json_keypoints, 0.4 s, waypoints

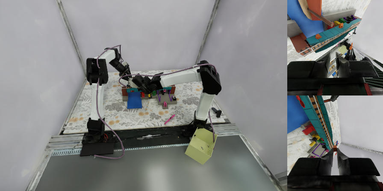R 287 -24 191, 90 2 -45, 44 -16 88, 12. L 372 104 168, -11 -67 -73, 8 -74 67, 21. Camera -381 67 707, 73 -6 -69, -8 -100 0
{"right": {"points": [179.2, -26.5, 244.7, 279.5, -21.6, 177.0, 293.8, -26.8, 205.5]}, "left": {"points": [385.7, 184.8, 255.5, 373.9, 89.1, 181.2, 370.7, 119.3, 154.0]}}

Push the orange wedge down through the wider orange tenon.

{"right": {"points": [213.9, -16.7, 254.7, 310.4, -8.8, 183.1, 319.8, -19.1, 197.4]}, "left": {"points": [389.2, 188.0, 244.0, 373.9, 90.6, 172.4, 370.2, 120.9, 144.1]}}
